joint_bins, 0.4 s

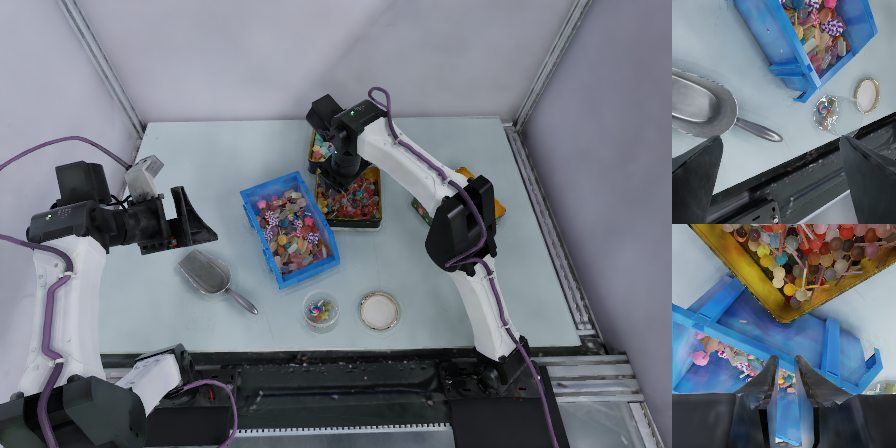R joints 38 131 130 -74 9 81, 388 6 150, 30 3 -95, -67 -71 -23, 12. L joints 17 61 60 -60 38 5, 232 267 225, 55 -50 -67, -15 -85 50, 84. Camera -142 16 859, 53 -2 -85, -3 -100 1

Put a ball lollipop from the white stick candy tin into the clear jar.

125 151 151 118 127 128 33 128 128 128 128 128 128 255
